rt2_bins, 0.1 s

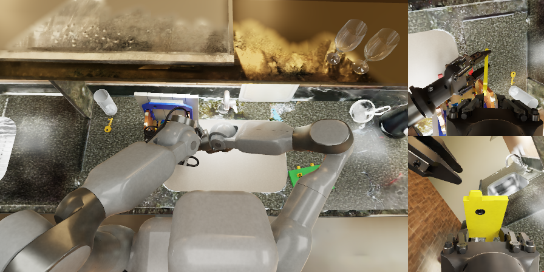R 317 206 225, -21 95 -24, 86 7 -50, 55. L 346 155 339, 27 35 -89, 13 91 40, 22. Camera 50 -5 1217, 33 -1 -94, 1 -100 1

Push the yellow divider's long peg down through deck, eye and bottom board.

0 128 128 128 128 128 128 135 128 127 127 129 128 126 195
